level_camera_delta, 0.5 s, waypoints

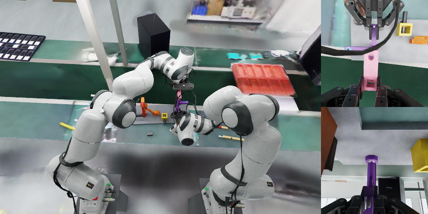R 156 1086 652, -4 49 87, -100 0 -5, 15. L 152 967 736, 0 100 3, -100 0 -5, 24. Camera 1185, 2 85 53, 100 -2 0

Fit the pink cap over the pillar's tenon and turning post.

R500500500500500500485 L502503502500500500476
